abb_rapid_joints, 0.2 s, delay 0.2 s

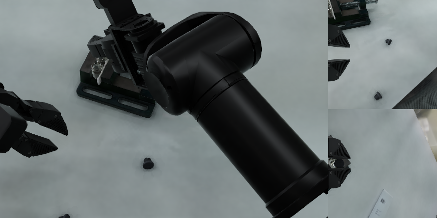R joints -62 -1 54 -55 -48 48 -3, 666 122 81, 55 46 -70, 64 -77 0, 18. L joints -36 52 -35 -103 -16 -4 -78, 463 171 94, 19 -43 -88, -76 51 -41, 24. Camera 165 -36 772, 47 5 -88, 10 -99 0
T_ROB_R: MoveAbsJ [-61.6,-1.0,53.7,-55.5,-47.7,48.2,-3.2], vmax, fine, tool0;
T_ROB_R: g_MoveTo 17.9;
T_ROB_L: MoveAbsJ [-35.6,51.6,-34.6,-103.4,-16.2,-4.3,-78.0], vmax, fine, tool0;
T_ROB_L: g_MoveTo 24.0;

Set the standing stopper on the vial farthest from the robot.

T_ROB_R: MoveAbsJ [-62.7,-1.4,56.7,-54.3,-50.6,46.5,-3.7], vmax, fine, tool0;
T_ROB_R: g_MoveTo 0.0;
T_ROB_L: g_MoveTo 23.7;
